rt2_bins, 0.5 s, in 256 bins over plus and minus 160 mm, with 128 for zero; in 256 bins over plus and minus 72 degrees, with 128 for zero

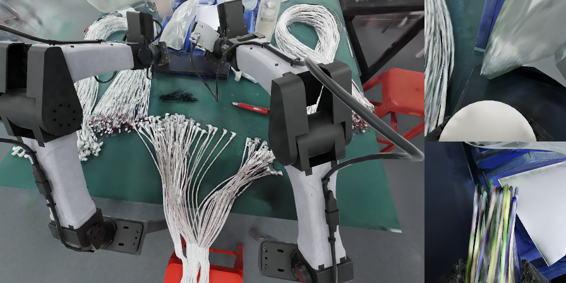R 604 41 98, 66 50 -56, 75 -38 54, 35. L 617 245 59, 76 18 -63, 23 -97 0, 43. Camera 86 -56 522, 38 10 -92, 12 -99 -6

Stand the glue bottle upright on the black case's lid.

0 129 128 127 128 128 128 255 128 128 144 128 128 128 55
